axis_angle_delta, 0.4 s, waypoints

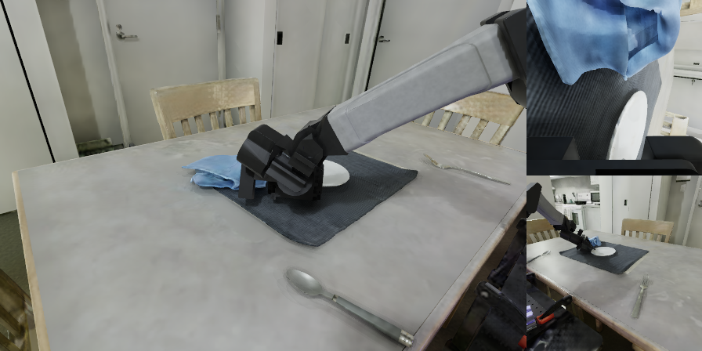R 518 81 20, 56 -67 -50, 33 -37 87, 19. Camera 197 522 314, 66 -59 -47, -65 -76 5

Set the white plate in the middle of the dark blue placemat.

position: -2.9 2.7 4.9; rotation: 0.87 0.42 -0.26 1.8; gripper: 1.8
